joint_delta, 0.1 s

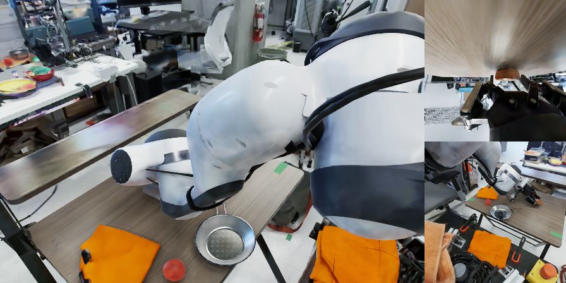R joints 31 81 -37 -66 -27 130 119, 743 -93 24, 16 -83 -54, 98 20 -1, 76. Camera 271 405 562, 53 -63 -56, -77 -64 0

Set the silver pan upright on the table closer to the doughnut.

R503496499494497501503499
